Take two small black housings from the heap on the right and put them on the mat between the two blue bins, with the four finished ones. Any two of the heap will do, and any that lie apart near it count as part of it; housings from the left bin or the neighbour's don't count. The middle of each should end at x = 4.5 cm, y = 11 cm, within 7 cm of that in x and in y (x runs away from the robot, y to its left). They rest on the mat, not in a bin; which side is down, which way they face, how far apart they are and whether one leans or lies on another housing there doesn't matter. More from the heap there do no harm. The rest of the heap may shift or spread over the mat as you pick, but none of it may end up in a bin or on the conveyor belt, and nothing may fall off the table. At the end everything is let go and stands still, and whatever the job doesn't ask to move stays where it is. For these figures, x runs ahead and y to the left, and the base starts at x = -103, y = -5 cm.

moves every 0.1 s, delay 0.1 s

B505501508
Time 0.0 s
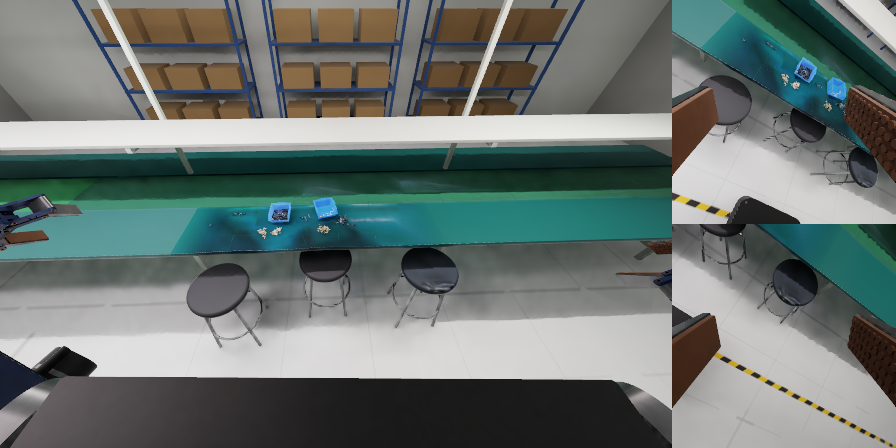C544 R626579308497583556581470550076 L369577333500564577582456537075 E500545

B510502512
B514504516
B518505518
B519505519
B519505519
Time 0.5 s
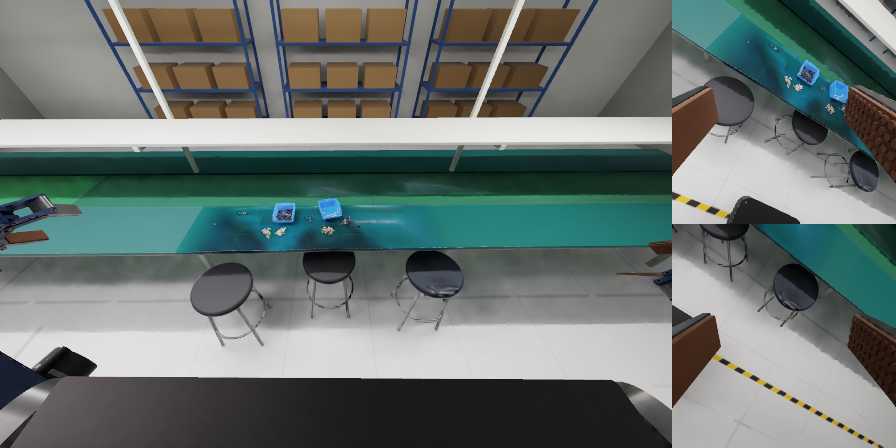C545 R625586311496583556581470551076 L367584333499564577581456538075 E500545

B519505519
B519505519
B519506519
B519506519
B519506520
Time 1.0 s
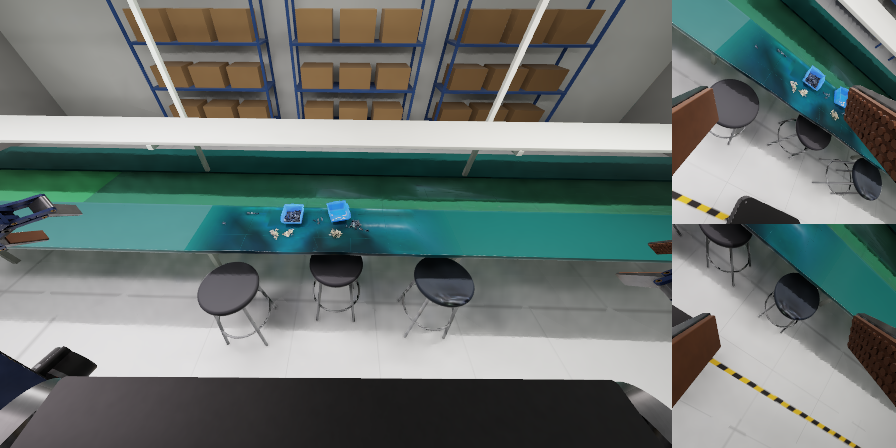C544 R626580309496583556580470551076 L368579329499564577581456538075 E500545

B519505520
B519505520
B519505519
B519505519
B519505519
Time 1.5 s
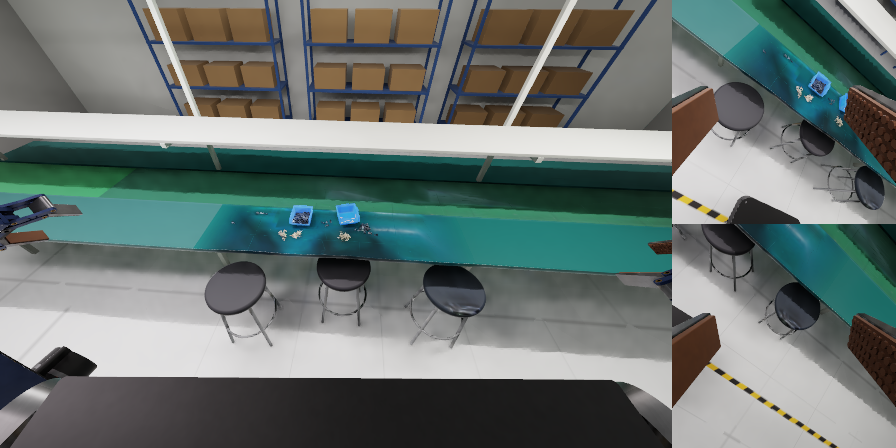C545 R625580309496583556581470551076 L367578330499564577581456538075 E500545

B520506520
B520506520
B520506520
B519505519
B519505519
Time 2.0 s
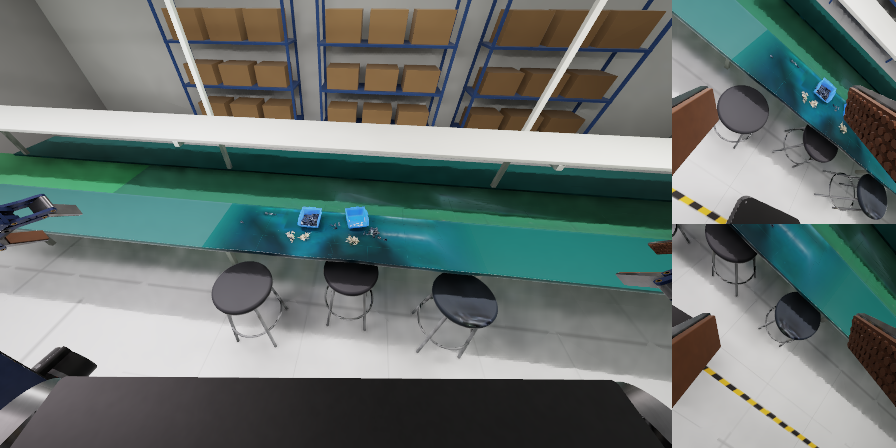C545 R627583310496583556581470550076 L370581333500564577581456537075 E500545

B519505519
B519505520
B519505520
B519505520
B519505519
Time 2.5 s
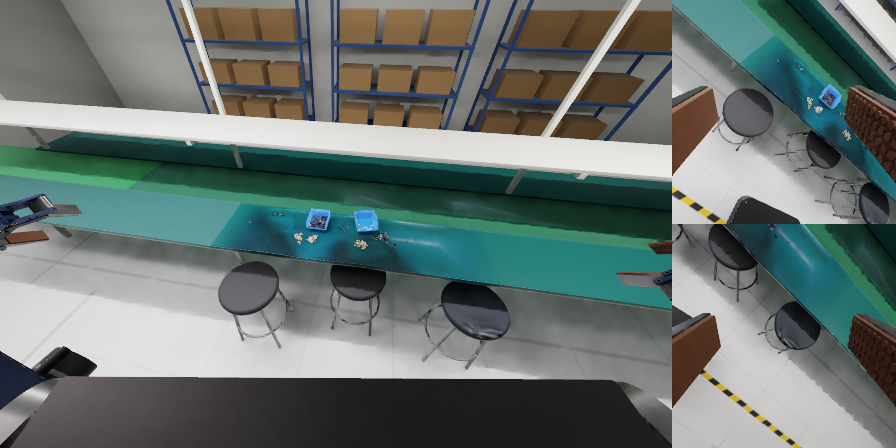C544 R622580310496583556581470550076 L365578333499564577581456538075 E500545

B520505519
B520506519
B520506519
B520506520
B519505520
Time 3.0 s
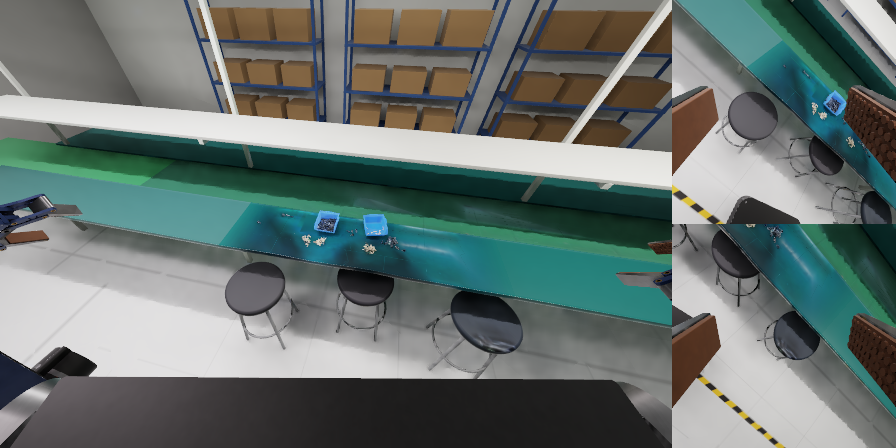C544 R623581308496583556581470550076 L366579330499564577581456537075 E500545

B519505520
B519505520
B519505519
B519505519
B520505519
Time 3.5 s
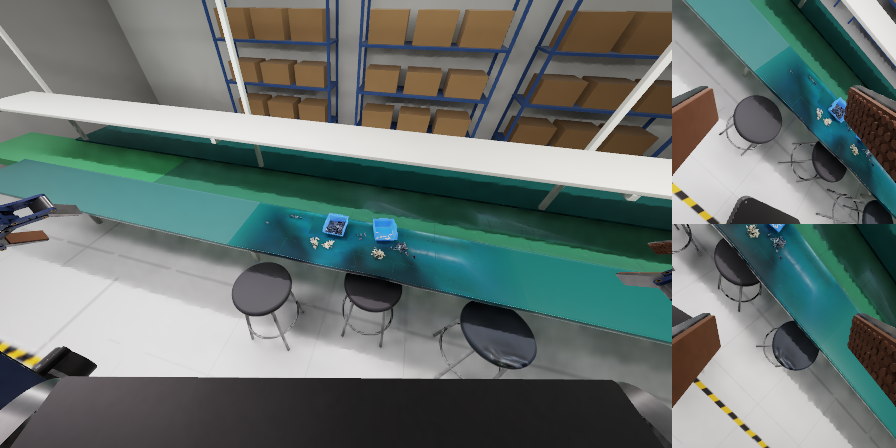C545 R625579310496583556581470550076 L368577332499564577581456537075 E500545

B520505519
B520505520
B520505520
B519505520
B519505520
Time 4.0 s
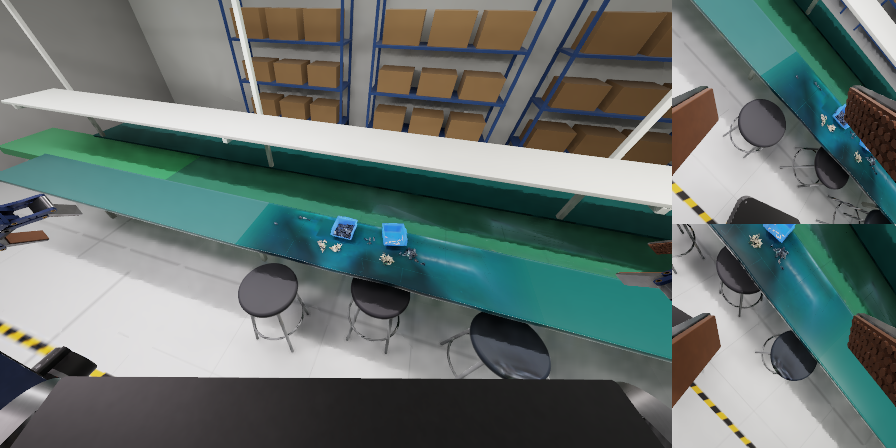C545 R624582309496583556581470551076 L367580330499564577581456538075 E500545

B519505519
B519505519
B520505519
B520505519
B520505520
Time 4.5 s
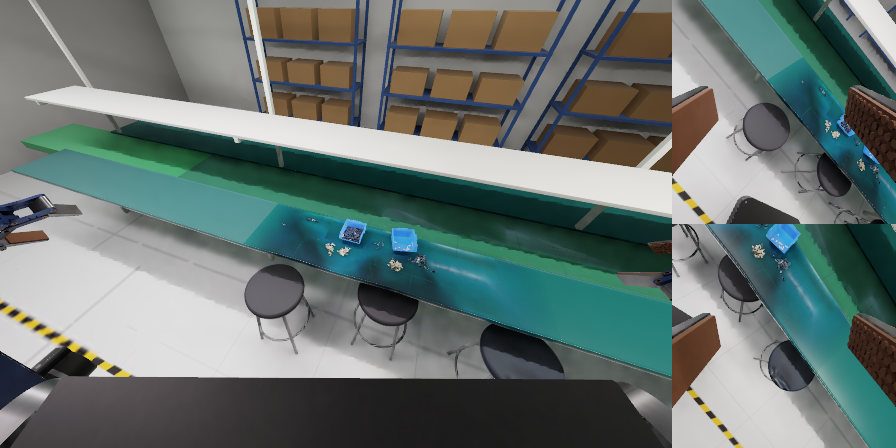C544 R624580313496583556581470551076 L366578333499564577581456538075 E500545

B520505520
B519505520
B519505519
B519505519
B519505519
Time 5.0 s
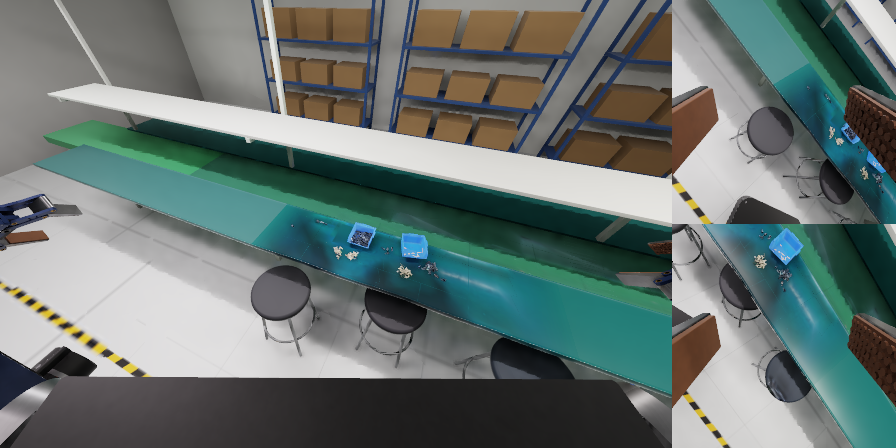C545 R624581308496583556581470550076 L367579330499564577581456538075 E500545

B520505519
B520505520
B520505520
B520505520
B519505520
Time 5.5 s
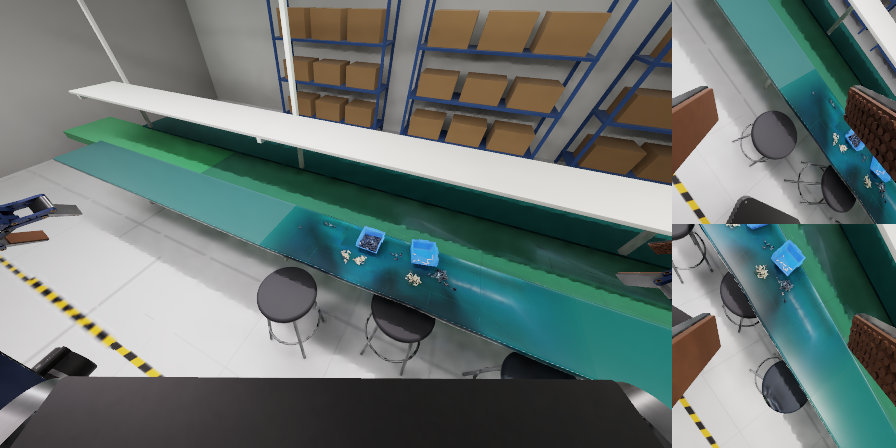C545 R625580308496583556581470551076 L367578330499564577581456538075 E500545

B519505519
B519505519
B519504519
B520504519
B520504520
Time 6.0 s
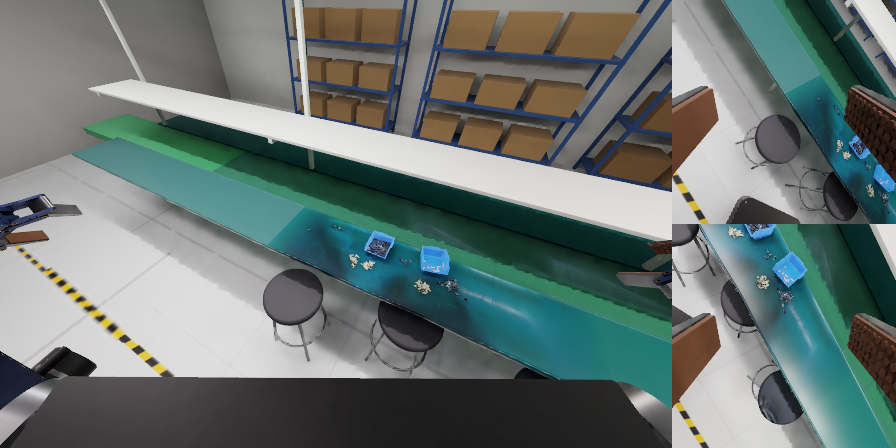C545 R629580313495583556580470552076 L371578332498564577581456539075 E500545

B520505520
B520505520
B520505520
B519505520
B519505519
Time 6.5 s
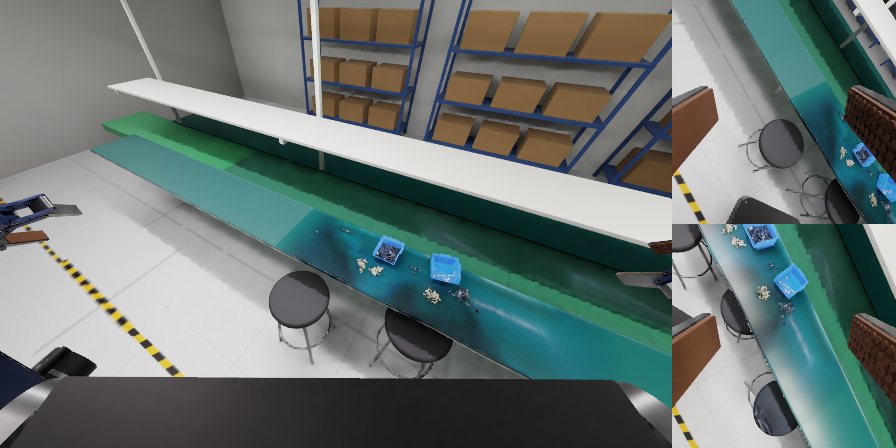C545 R625583309496583556580470551076 L367581329499564577581456538075 E500545

B519505519
B520505519
B520504519
B520504520
B520504520
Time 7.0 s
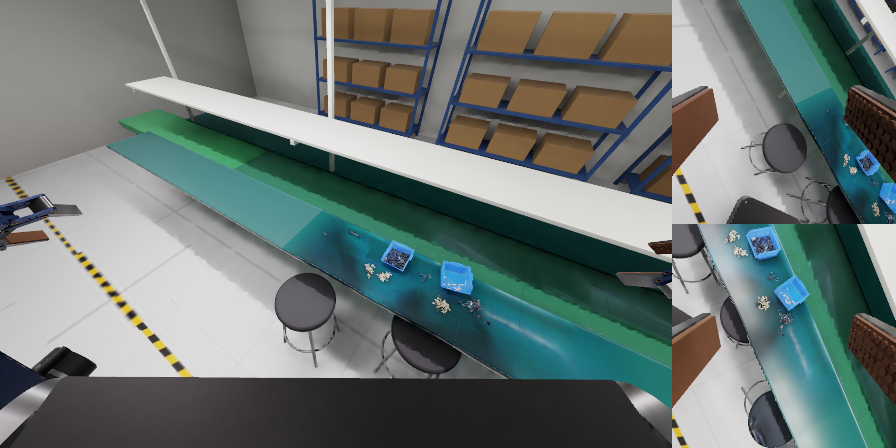C545 R625581306497583556582470549076 L368579332500564577582456536075 E500545

B520505520
B520505520
B520505519
B519504519
B519504519
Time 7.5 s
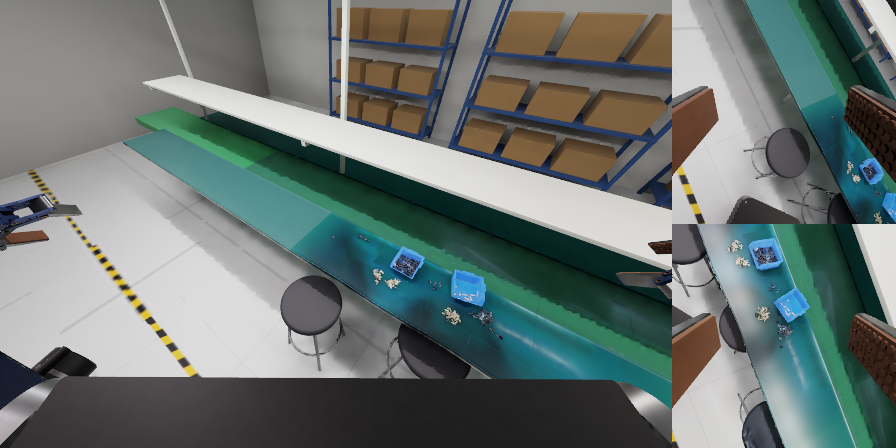C545 R624580310496583556580470551076 L366578329499564577581456538075 E500545

B519504519
B519505520
B520505520
B520505520
B520504520
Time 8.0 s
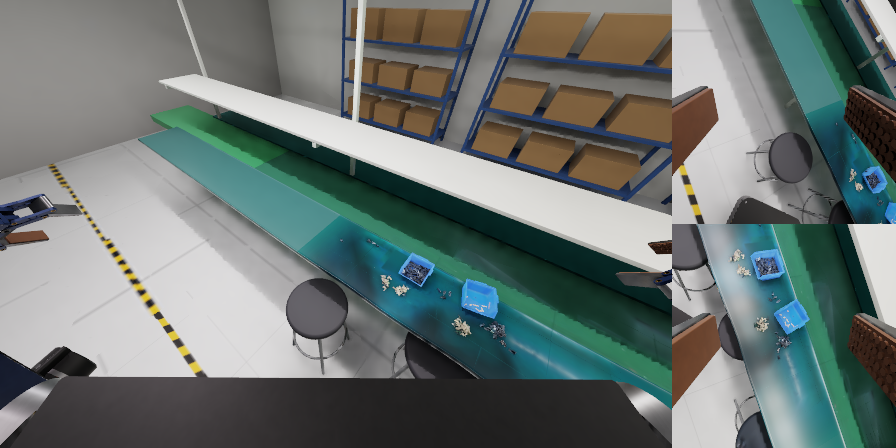C544 R625579309496583556580470551076 L367577329499564577581456538075 E500545

B520504519
B515503514
B510502509
B505501504
hold
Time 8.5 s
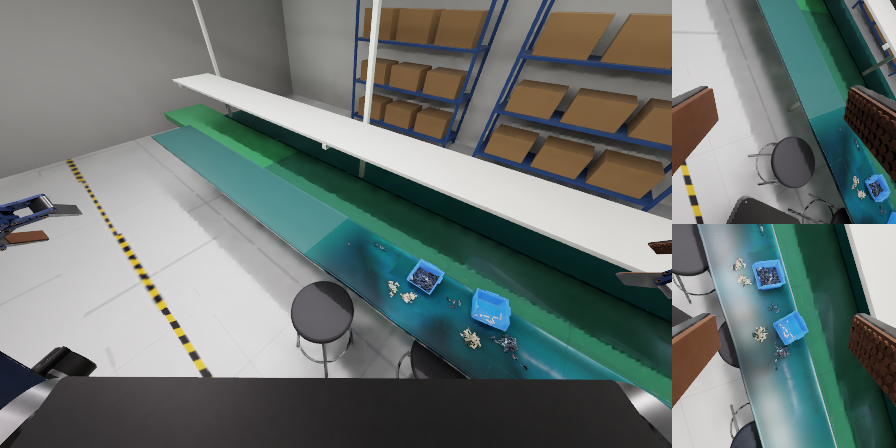C544 R625580308496583556581470550076 L367578331500564577582456537075 E500545

hold
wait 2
R505514507497504501500
R511528514494508502500
R514536512491512503500
R515538509490513503500
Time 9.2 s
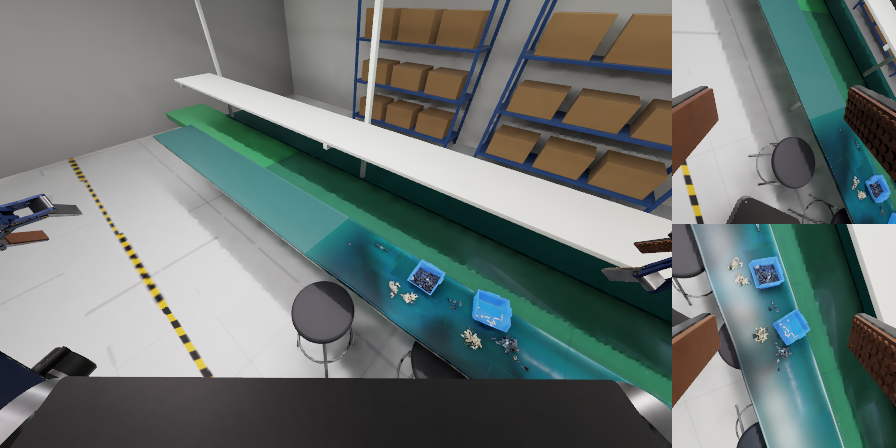C544 R627586313498585553585474545076 L367578331500564577582456537075 E500545

R516541507487514503500
R518543506486516503500
R521554507482521504500
R523562508480525506500
R523567506479524506500
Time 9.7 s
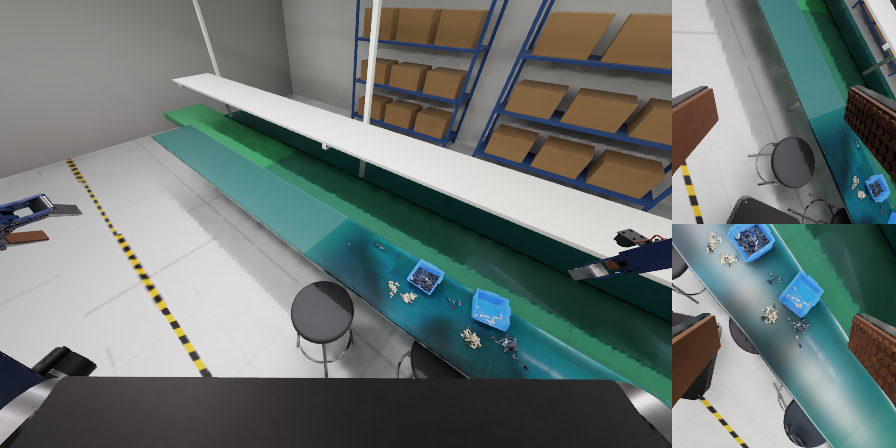C544 R636608321504594533598490517076 L367578331500564577582456537075 E500545

R523568505479524506500
R522568503482522506500
R522567502484519505500
R523567499490510503500
R522567498497502501500
